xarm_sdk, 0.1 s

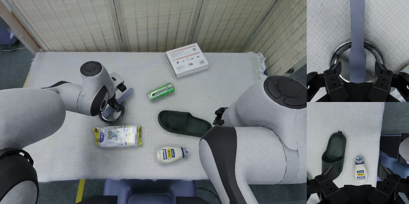R 322 -247 298, -4 -2 -100, -100 -3 4, 85. L 520 173 64, 0 0 -100, -69 -72 0, 65. Camera 213 -28 869, 37 0 -93, 1 -100 1
right.set_servo_cartesian([321.9, -247.1, 297.6, 177.7, -1.2, -88.0])
right.set_gripper_position(850)
left.set_servo_cartesian([519.6, 173.4, 63.9, 179.9, 0.0, -43.8])
left.set_gripper_position(650)

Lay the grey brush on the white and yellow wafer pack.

left.set_servo_cartesian([522.6, 172.4, 45.9, 179.9, -0.1, -43.5])
